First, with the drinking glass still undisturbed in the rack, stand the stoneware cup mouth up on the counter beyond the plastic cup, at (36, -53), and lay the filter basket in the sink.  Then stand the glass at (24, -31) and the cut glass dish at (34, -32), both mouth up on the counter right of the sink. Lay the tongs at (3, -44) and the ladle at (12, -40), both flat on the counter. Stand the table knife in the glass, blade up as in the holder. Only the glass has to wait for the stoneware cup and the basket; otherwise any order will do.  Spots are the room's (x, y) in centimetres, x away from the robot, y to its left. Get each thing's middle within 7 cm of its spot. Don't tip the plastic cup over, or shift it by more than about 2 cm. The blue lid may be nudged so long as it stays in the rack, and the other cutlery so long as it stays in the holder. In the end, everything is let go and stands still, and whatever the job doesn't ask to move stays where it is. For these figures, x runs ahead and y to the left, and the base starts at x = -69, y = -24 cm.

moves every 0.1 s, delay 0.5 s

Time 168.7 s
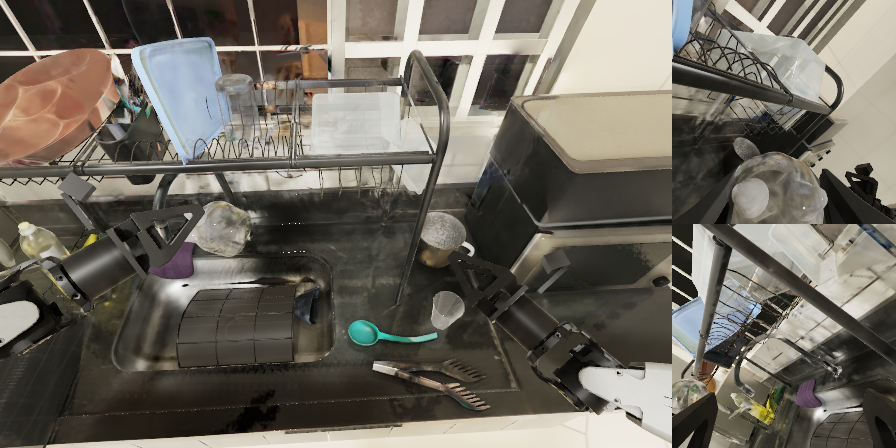C548 R549611330440494580542583538089e671582234 L457585332572496569551436443052e357554211 E500549

R463512493494495511500 L530526500497503488490
R467509491495494509500 L526523497496504491490
R471505494497495508500 L525519498497504492490
R471506495497496509500 L526518500499504490490
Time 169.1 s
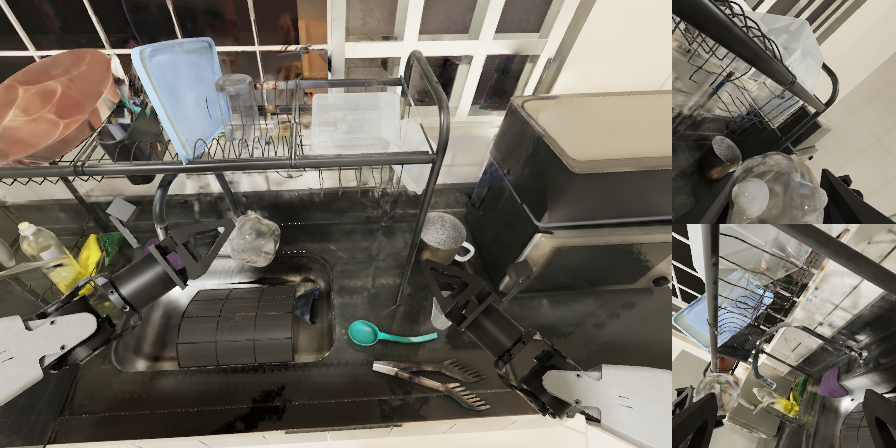C548 R538615328437491577530589535089e666592239 L466593333573489567541428444052e358562221 E500549

R466509495496495510500e474535502 L530526501497504489490
R470505493496495508500e478530498 L526523498496503492490e513531517
R480504494497497505500 L524519497497503492490e513531512
R487504496498498503500 L522518496498503491490
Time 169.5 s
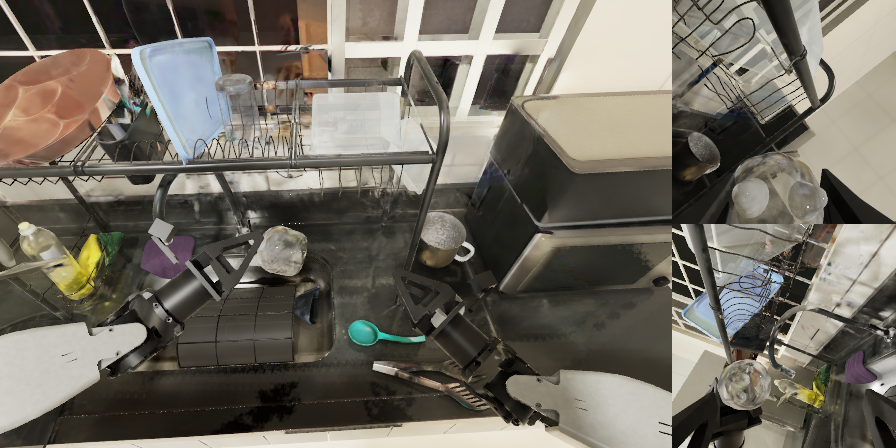C548 R526618326433487574516594531089e659604242 L475601334573481565529422445052e360570231 E500549

R490502499499499503500 L523524496497503491490
R490500499499498503500 L522520496497503493490
R490498499499498503500e491511495 L517513497498503494490
R494498500e493509493 L511505498499502496490e508517500
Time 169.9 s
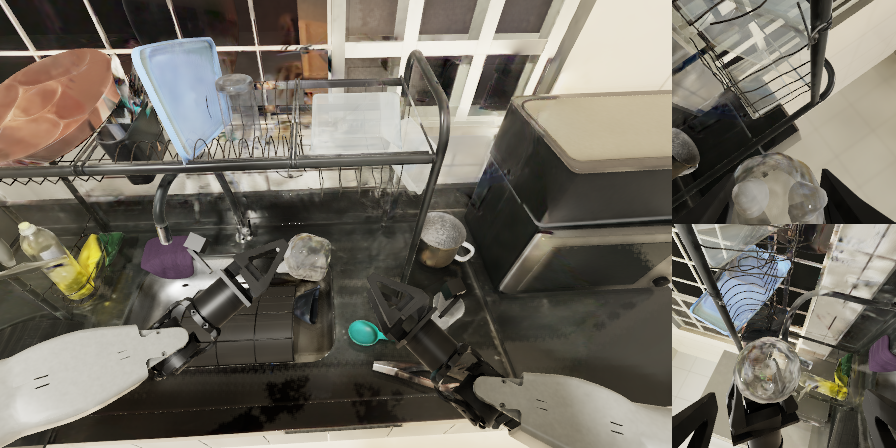C548 R515621324432482571504596527089e651614243 L484607335572473563518418445052e365580240 E500549

R497500498 L509505498499501497490e507517496
R497501496 L508509496498501497490
L509514494497502497490
R499498500 L510508495498502497490
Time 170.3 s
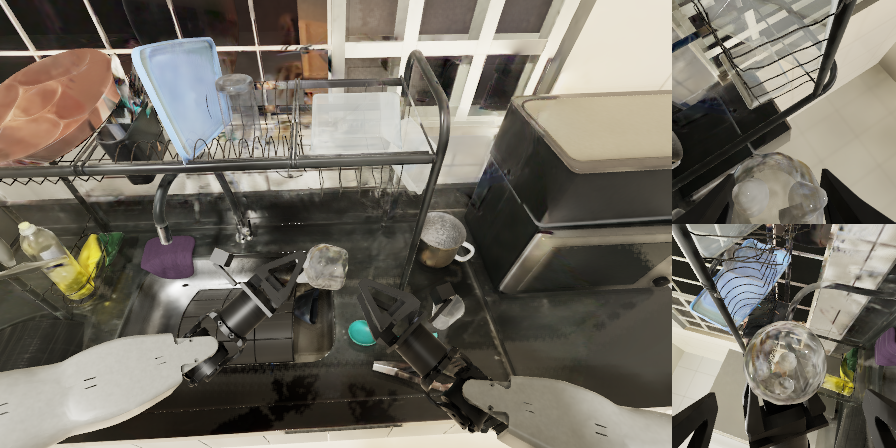C548 R512622324431481570500596527089e649617243 L491614335571467562508416447052e369590244 E500549

L508504497500502497490
Re498504493 L509503497500502497490e507514497
Re497504492 L507503497499502497490e506513495
L505506495498501498490
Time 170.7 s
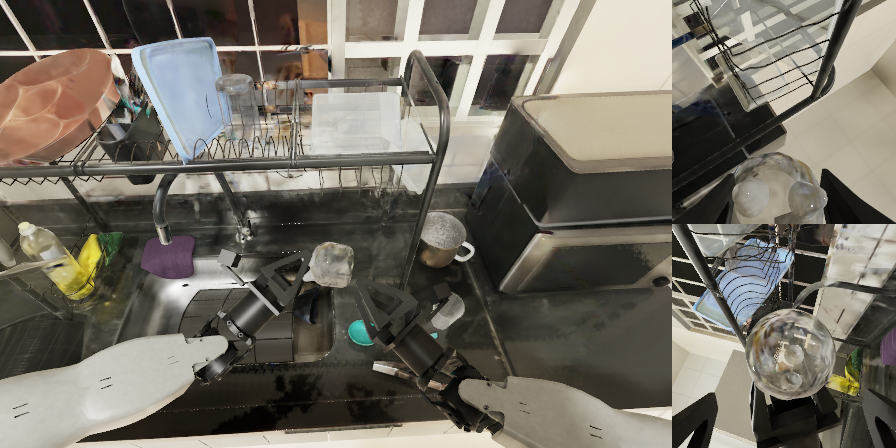C548 R511622324431480570498596526089e647620241 L493616336570465562505415447052e372595244 E500549

R499500498 L504507494
R500497501 L503501496
R500497501 L502499497
R500498500 L502498498
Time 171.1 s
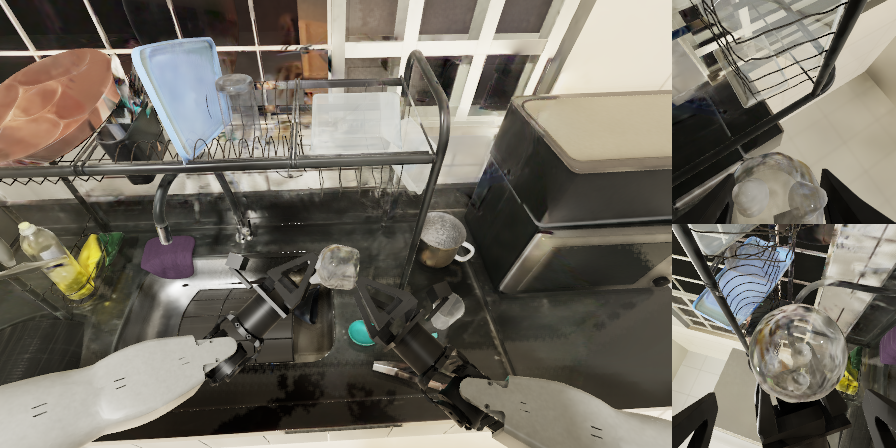C548 R511622324431480569498596527089e647620241 L495616336569462561501416446052e374599245 E500549

L502499498
L501499498
R500498501 L501499498
R500498501
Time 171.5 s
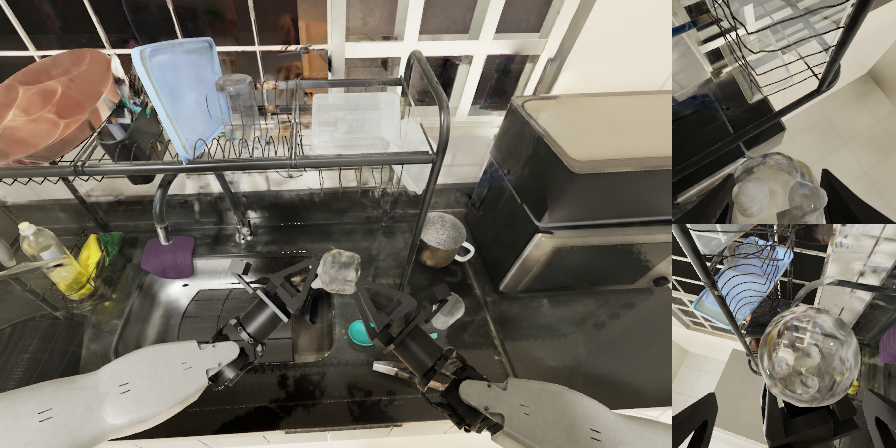C548 R511622324431480569498596526089e647621240 L496619335569463562501415448052e375601244 E500549

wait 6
R497500503500501500500 L500498500
R494501507500503500500
R488501513500503500500
R485499515500503500500
R487497513 L500498500
R490493511e486509505
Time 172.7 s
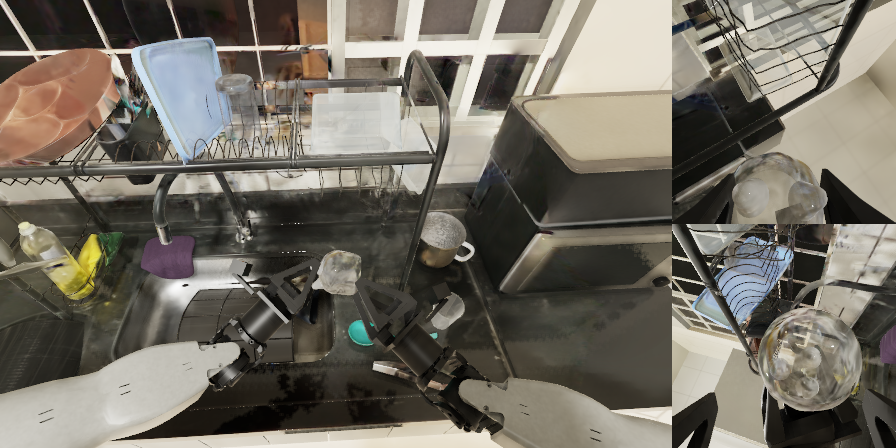C548 R511622324431480569498597526089e646621240 L496619335569463562500415448052e375601244 E500549

R492494510e489508502
R493496509
R493499504
R493497504
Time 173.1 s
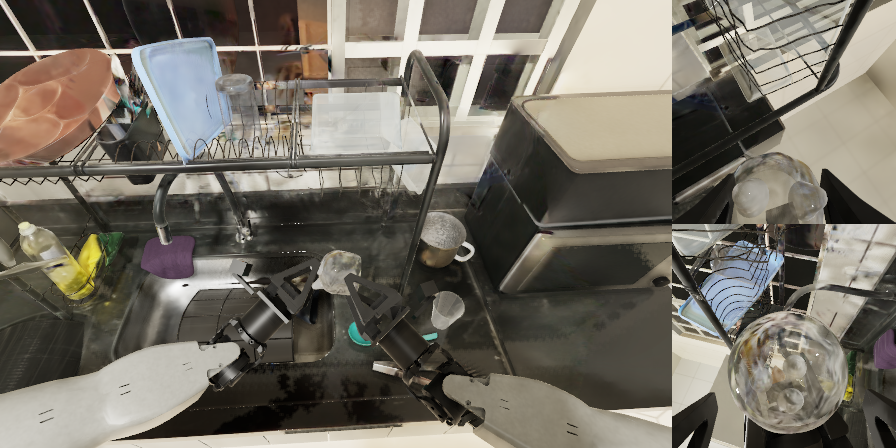C548 R507625327433482572500597525089e642625241 L496619335569463562500415448052e375601244 E500549

R496498503
R496498503
R496497505
R495496505
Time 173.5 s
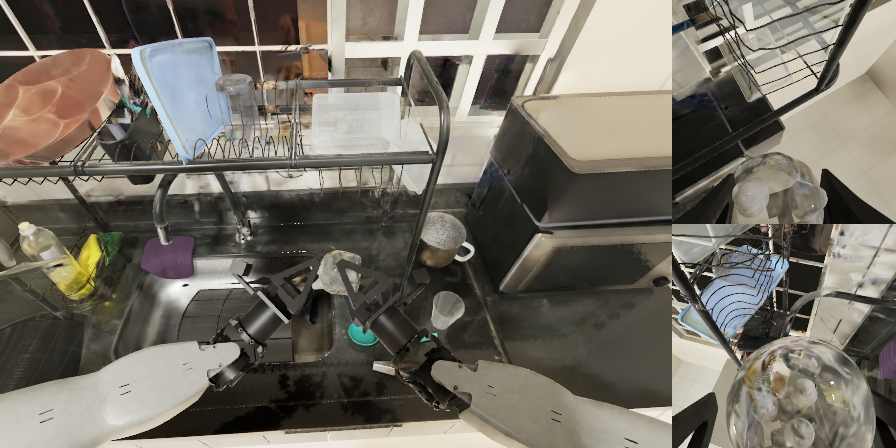C548 R504622332434480573500596526089e637628244 L496619335569463562500415448052e375601244 E500549

R497496503
R499497501
hold
R500498500
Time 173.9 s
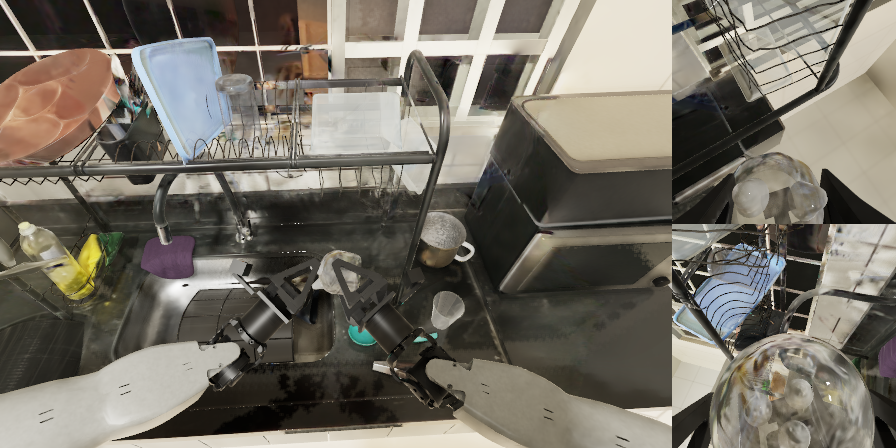C548 R502623333434481573500597525089e635629244 L496619335569463562500415448052e375601244 E500549

R500498500
R500498500
R500498500
R500498500
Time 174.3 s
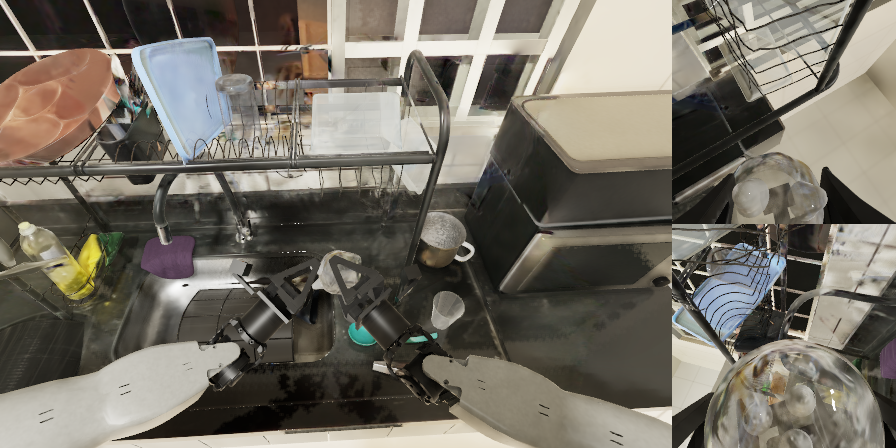C548 R501623334434481572500597525089e634630245 L496619335569463562500415448052e375601244 E500549

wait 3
R499498500
hold
R500498500500500500492
R500498500500500500492
R500499500500500500485
R500499500500500500485
R500499500500500500485
R500498500500500500485
R500498500500500500492
R500498500500500500492
R500499500500500500492
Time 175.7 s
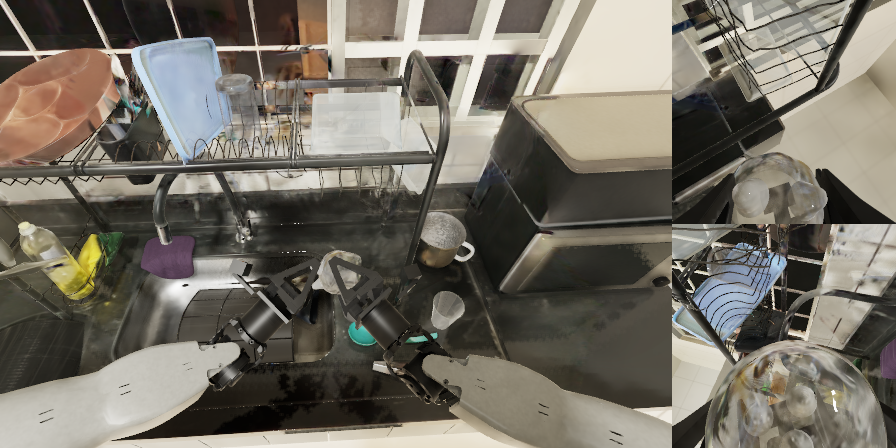C548 R501623334434481572500597525073e634630246 L496619335569463562500415448052e375601244 E500549

hold
hold
hold
hold
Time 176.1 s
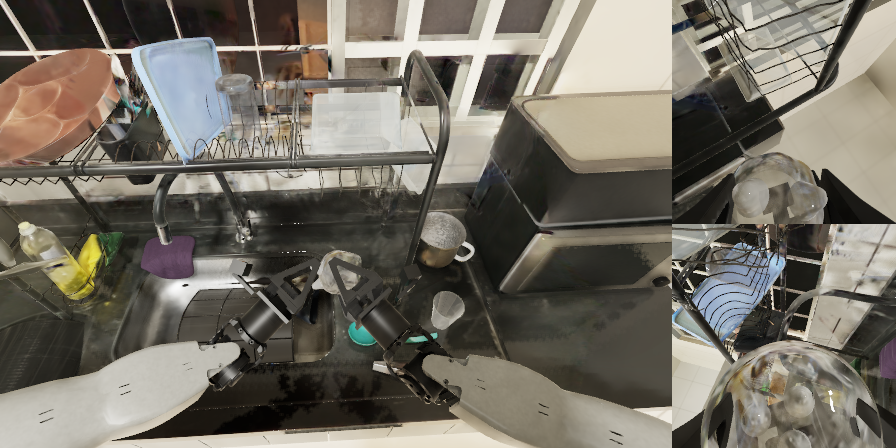C548 R501623334434481573500597525069e634630246 L496619335569462562500415448052e375601244 E500549

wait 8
L500499500500500500539
L500498500500500500539
R500497500 L500499500500500500528
R500494499 L500499500500500500507
R500494499
R500494499
R500496500
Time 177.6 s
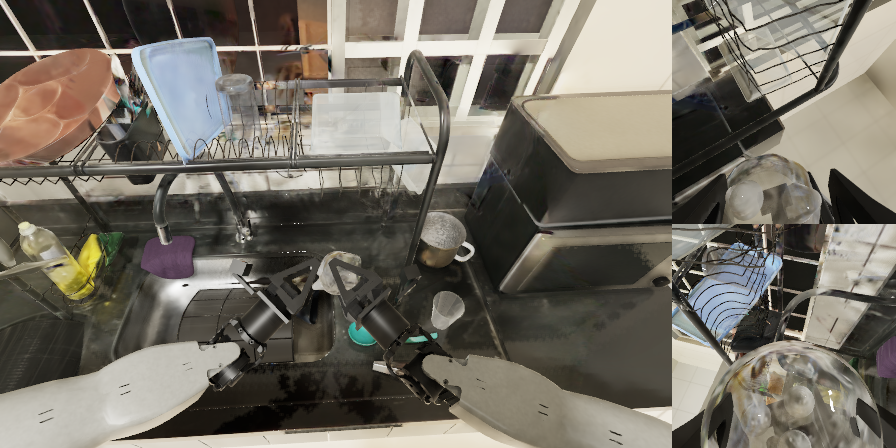C548 R501624335434483573501597524069e634630246 L496619335569463562500415448072e375601244 E500549

R500497500 L496501497
R500498500 L493503495
R505501501 L486506488
R511504502 L479509482
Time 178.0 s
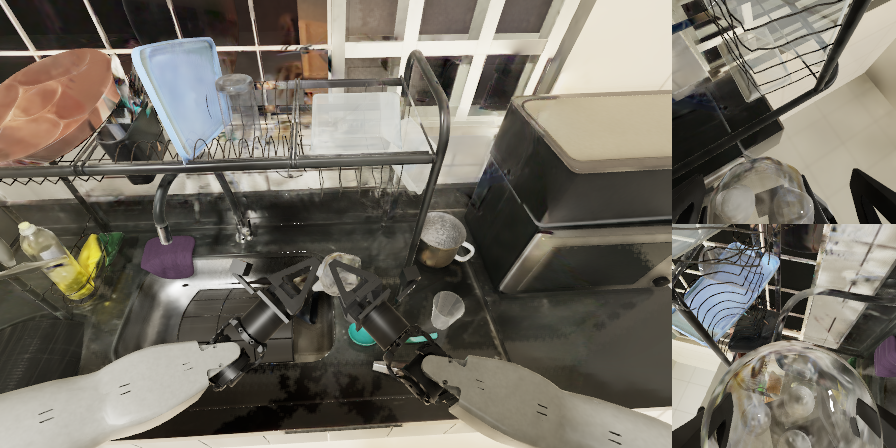C548 R501624335434483573501597524069e634630246 L496619335569462562500415448089e375601244 E500549

R515511505500501497490 L475505475497496500500e486488469
R519517508499502493490 L474500472495493499500e484485465
R514515507499502494490 L480498473495494498500e487486470
R510514507499503491490e504496498 L480497470494494498500e486481471
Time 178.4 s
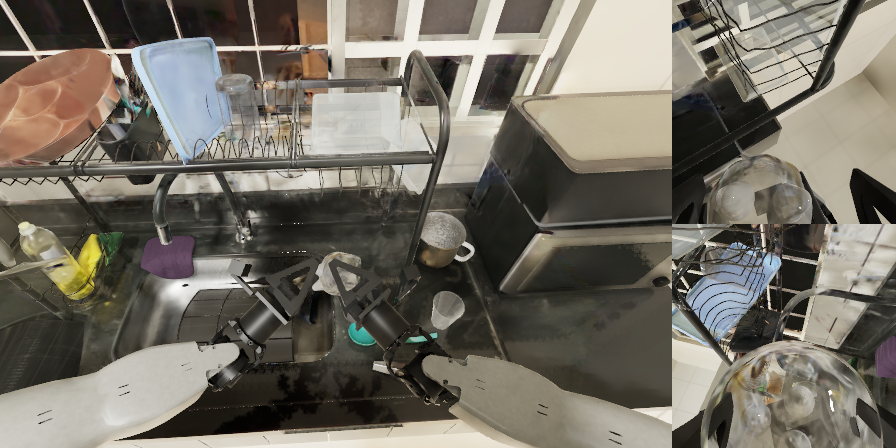C548 R501624335434482573501597525069e635629246 L495619334569461561499415447089e374600242 E500549

R506515507499504487490e503496501 L478494471494492498500
R503510506499503489490 L480491474495492498500
R504511508499503486490 L485494479495494499500
R506513511500504482490 L487495484496496499500
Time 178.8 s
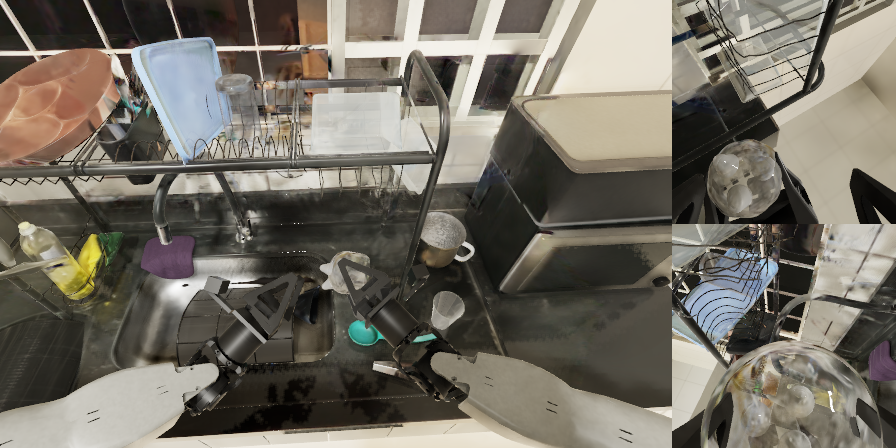C548 R506626336434484573505597525069e637628245 L487619326566461564500414448089e370596234 E500549

R508512515501506481490 L493496490
R508512514500506482490 L497500495e499499491
R506513513500505482490 Le501503492
R505513513500504481490e494498511 L500503497
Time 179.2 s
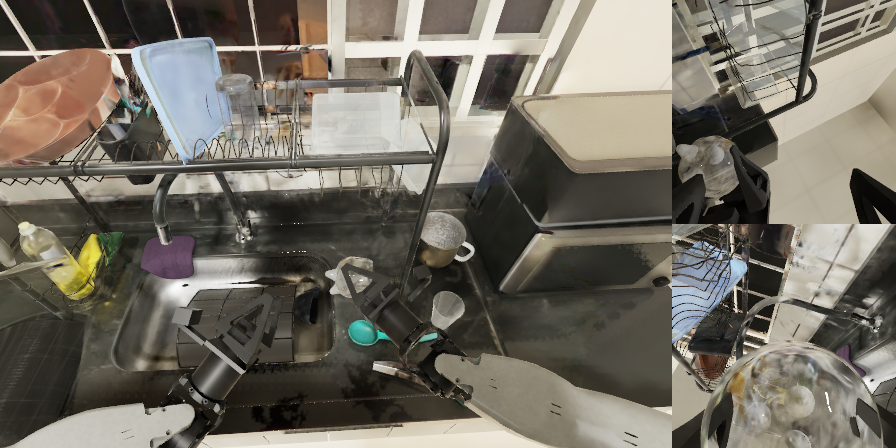C548 R508634338435497576522595522069e639626245 L479616316558464573503411454089e365589225 E500549

R504514513500505481490e491500511 L501506495
R504514513500505482490 L501502498
R503515512499504482490 L500497501
R505514514499505481490 L500497501
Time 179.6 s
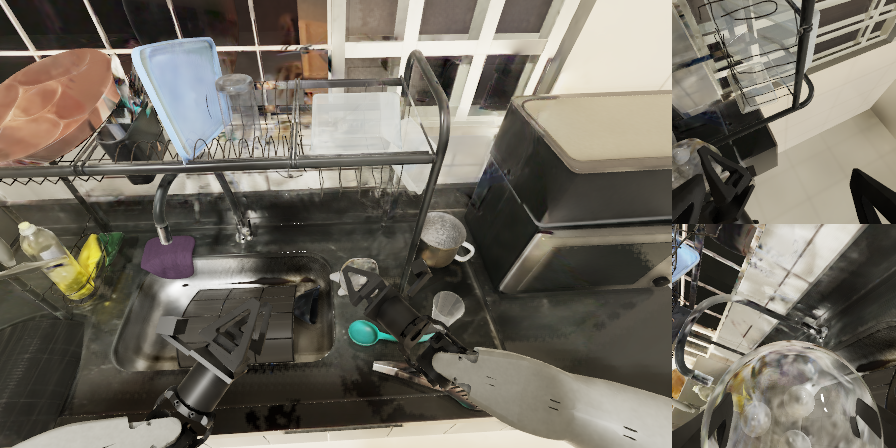C548 R511641343442515580549585519069e639623251 L476614314555464576504411455089e363585222 E500549

R506513515500505481490 Le501504493
R504513514500505481490 Le502504492
R504517518499504481490e481506512 L501503497
R503519523497503482490e478508512 L501503497
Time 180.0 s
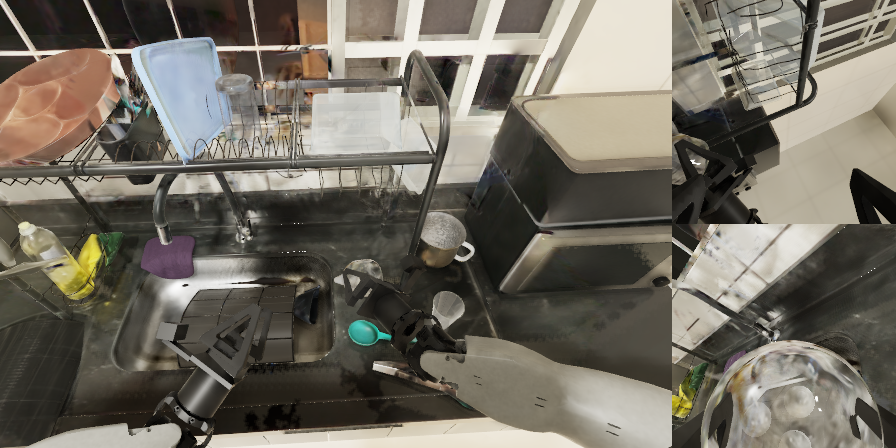C548 R514649347454531583572568514069e637623255 L476616313555466576504410457089e363586220 E500549

R503522526495502485490 L500496502
R503524528494501487490 L499494503
R504520530495500488490 L499497501
R505518532495500488490
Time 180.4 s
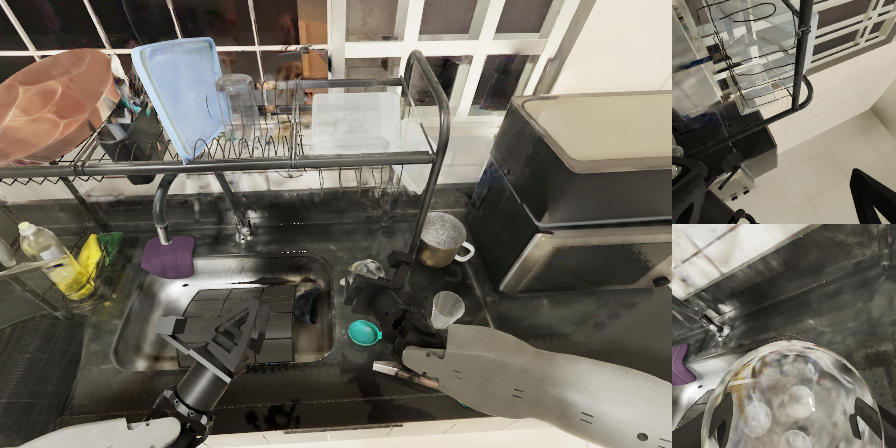C548 R516656352470543585589545509069e632623262 L476615313555465576503410456089e363587219 E500549

R505520531495500488490e477503514 Le502504493
R504519531495501488490e475505512 Le502504492
R502520530495501490490 L501502498
R501522529495500491490 L501503497
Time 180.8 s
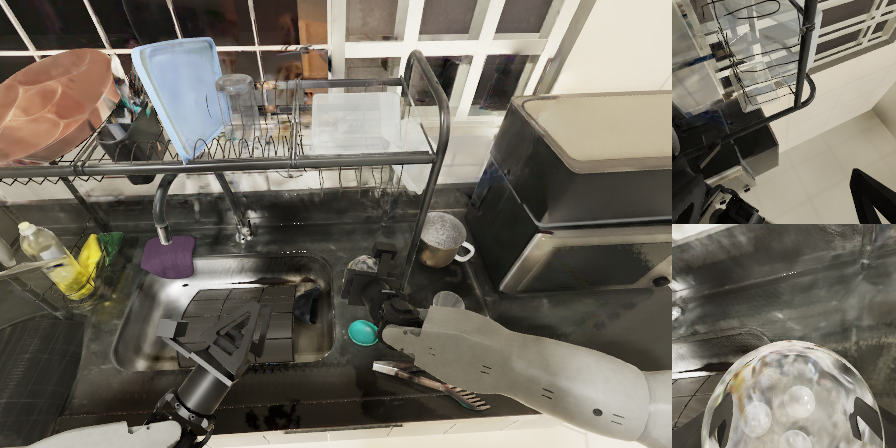C548 R517666361480554582596526506069e624625267 L476615313555465576503410457089e364587219 E500549

R503517532496501491490 L499496502
R503506523498501494490e482501508 L499494503
R500503520e484503504 L500497501
R499507518
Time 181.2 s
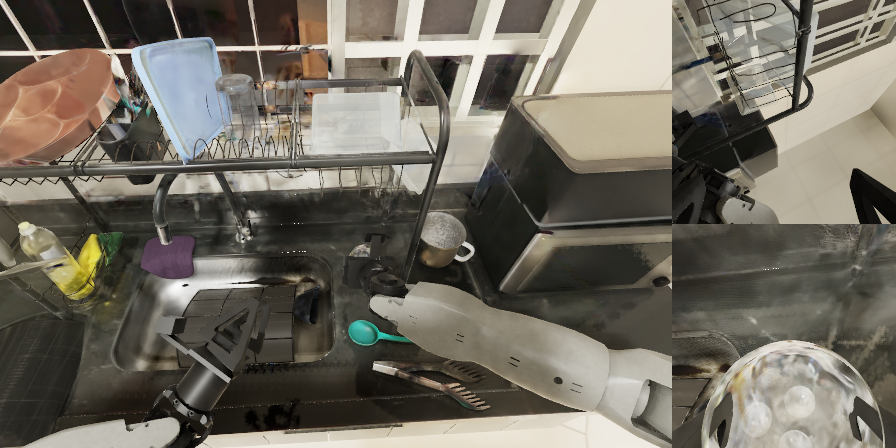C548 R519674373489562578599511506069e616626274 L476615313555465576504410456089e364588218 E500549

R502513517 Le502504493
R502509515 Le502504492
R502504513 L500501498
R500498510e491502501 L501502497
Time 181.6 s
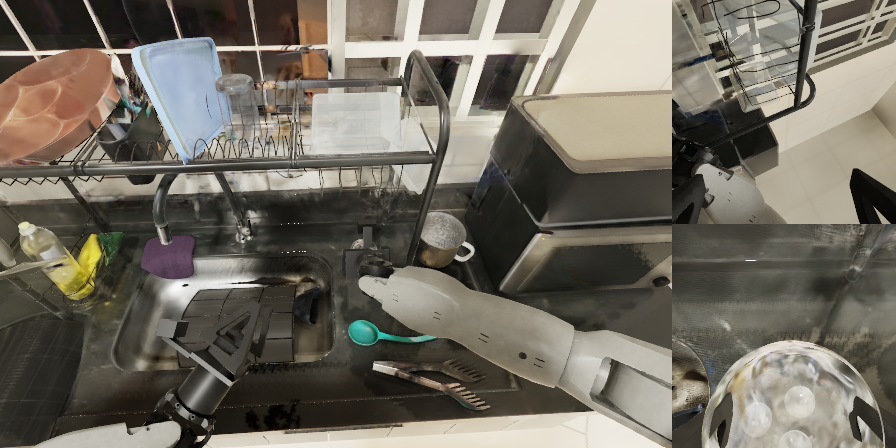C548 R520679384495566575600502506069e608626279 L476615313555465576503410457089e364589217 E500549

R501500507e492504498 L500497501
R501506503 L499495503
R501510500 L500497501
R503509502 L500499500e502503493
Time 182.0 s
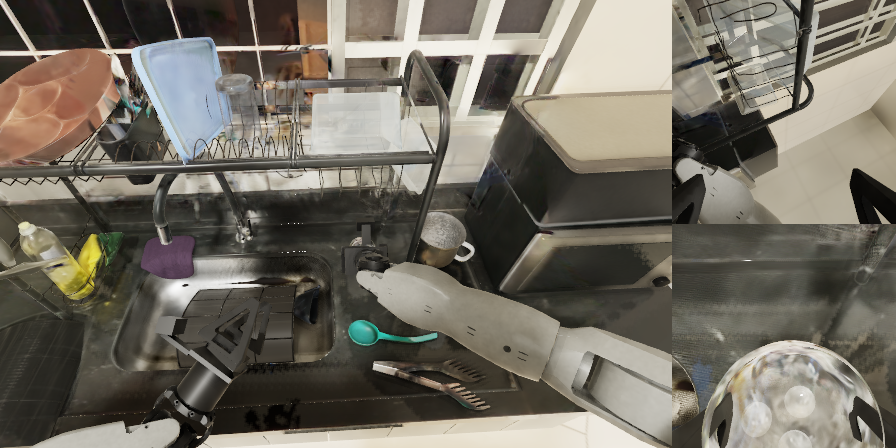C548 R520685389495568574600501506069e604627280 L476615313555465576503410457089e364590216 E500549

R503506502 Le502504492
R501505501 L500501498
R501506500 L501501498
R501504499 L499497501
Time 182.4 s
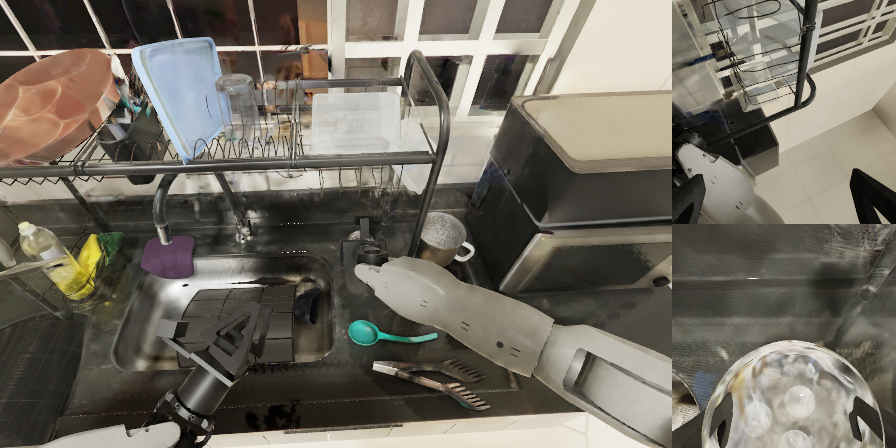C548 R519684392494566575600502506069e602627280 L476615313555466576503410457089e365590215 E500549

R501502500e496503496 L499496502
R502499501e496503497 L500497501
hold
R502502499
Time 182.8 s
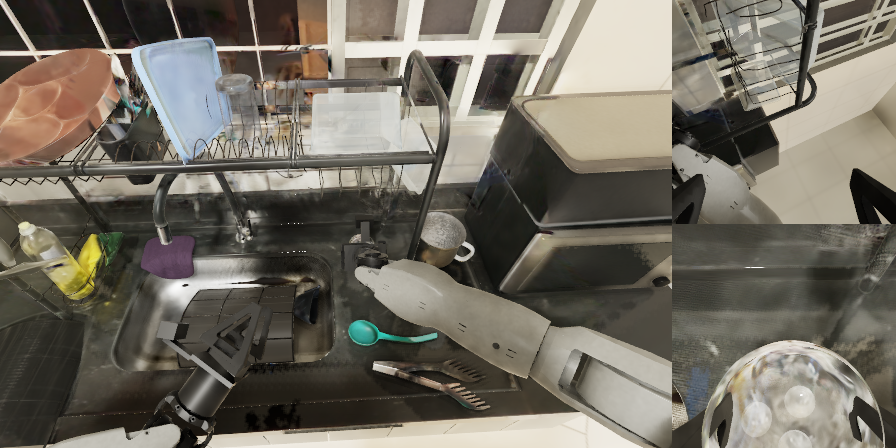C548 R520688392495567574600501506069e601628280 L477616312555466576503410457089e365591213 E500549

R502501500 L500498500
L500498500
hold
hold
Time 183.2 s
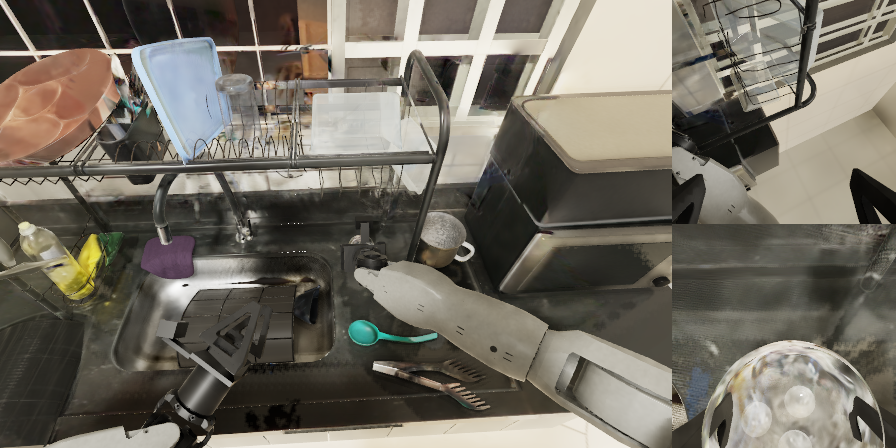C548 R520688392495567574600501505069e600629279 L476616313555466576503410457089e365591213 E500549

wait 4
R500498500500500499522
R500498500500500499522
R499499499500500500515
R500499500
hold
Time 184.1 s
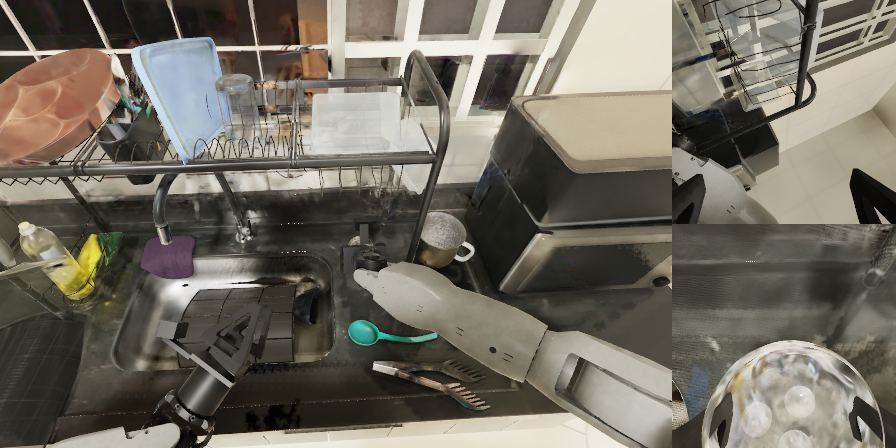C548 R519689392495567574600501506069e600630279 L476616313555466576503410457089e365591213 E500549

hold
hold
R501495495
R500491490
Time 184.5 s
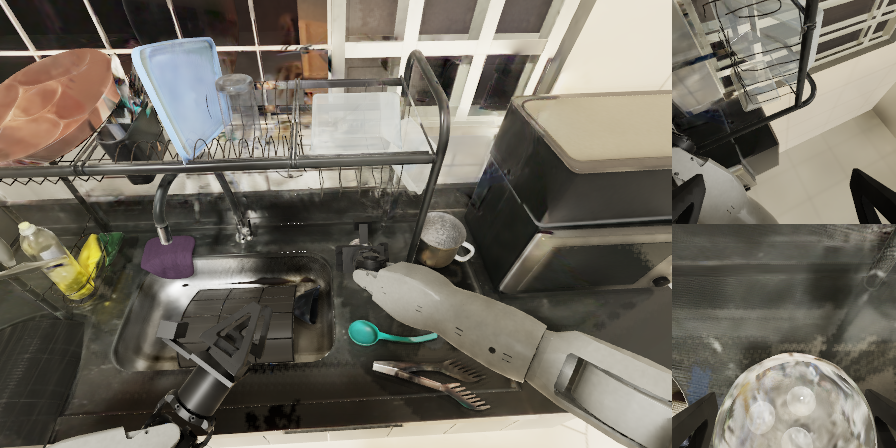C548 R519688392495567574600501506089e599630279 L476616313555466576503410457089e365591213 E500549

R498485479
R499481472
R499478464500499499500e516510477
R497477459501498499500e514513472
R492474451502498499500
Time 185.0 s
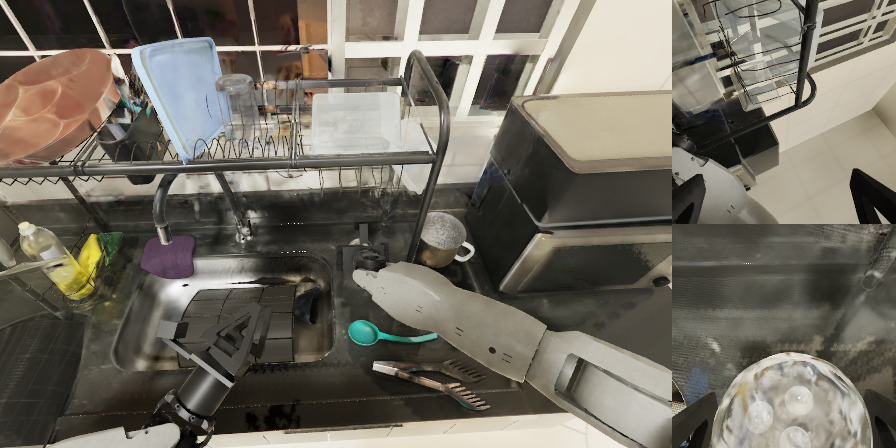C548 R519687391495566575600501505089e600630278 L476616313555466576503410457089e365591213 E500549

R490472446503497498500
R491467448504497499500
R494462443505497499500e467550412
R493451435506492502500e482540415
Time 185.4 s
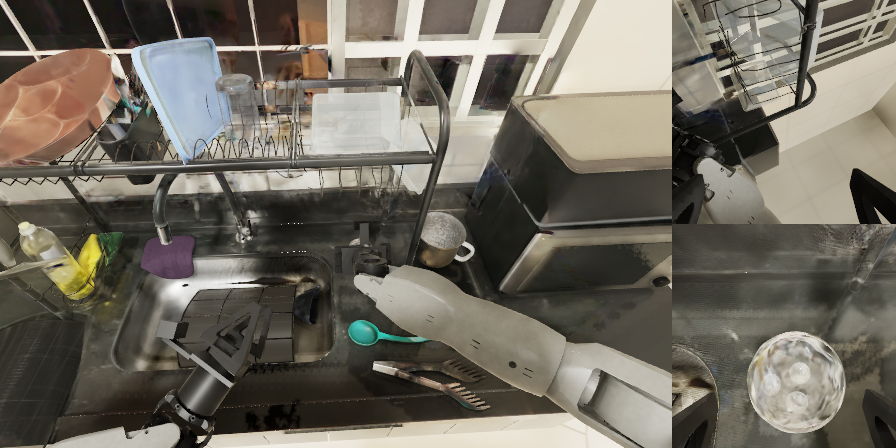C548 R518676382496564576600500505089e605631274 L476616313555466576503410457089e365591213 E500549

R494457443505493502500e483533425
R503446448507491504500e498522433
R508434455508486508500e517509447
R509427459509482510500e535497462
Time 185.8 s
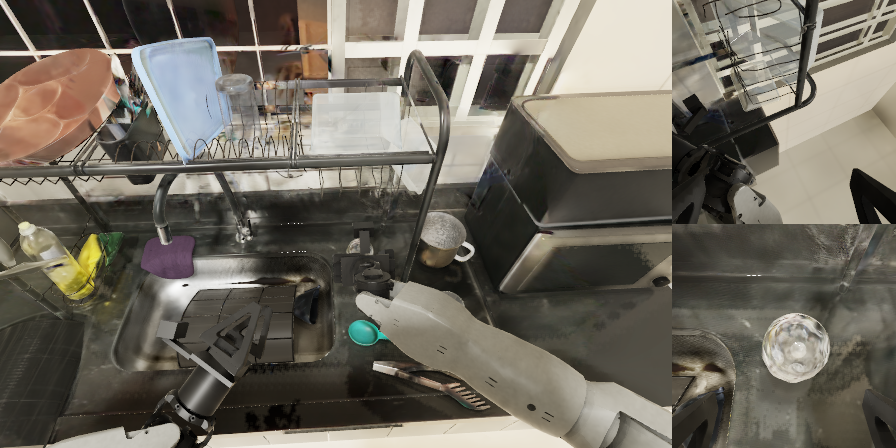C548 R517666371496561579600498507089e606639261 L476616313555466576503410457089e365591213 E500549

R513431468509482509500e545486480
R511443476507484507500
R505444485506486504500
R495443487505486501500
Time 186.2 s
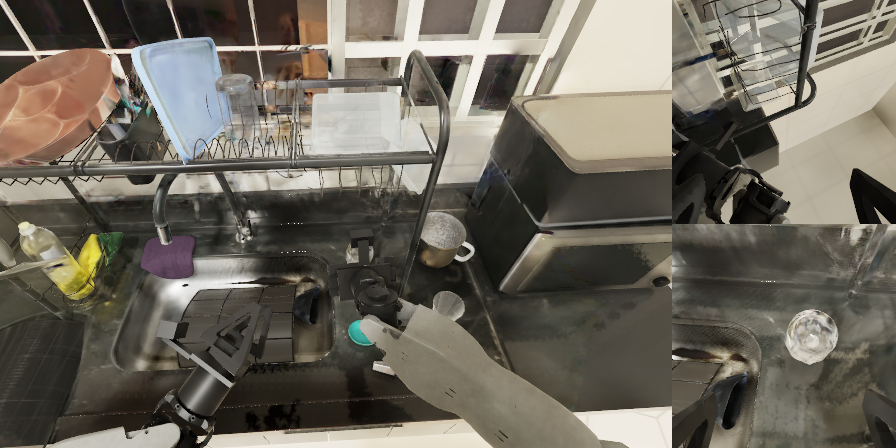C548 R514653357485555582599501517089e603646245 L476616313555466576503410457089e365591213 E500549

R487438491505488499500
R484435494506489498500e508478546
R482435494506488498500e508472552
R482432494506487496500e505469557
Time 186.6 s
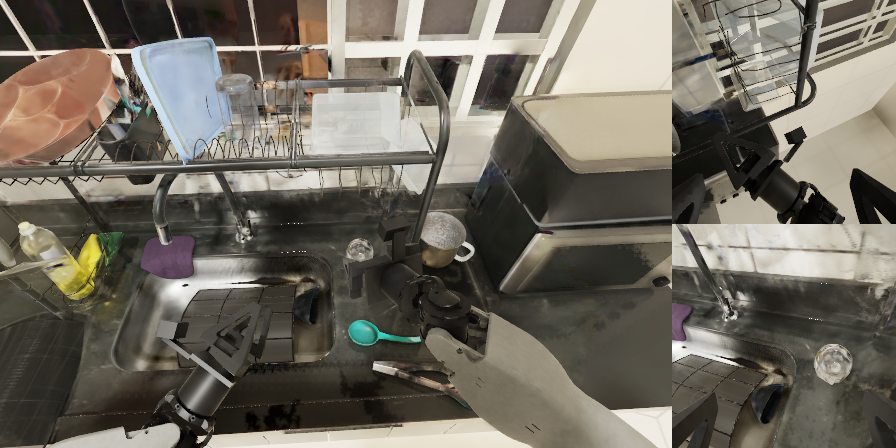C548 R517627345460543581591511540089e616643238 L476616313555466576503410457089e365591213 E500549

R484427495506487495500e500466559
R481423493506487495500e497462563
R479421493507486495500e501449568
R477418493507485495500e506434572
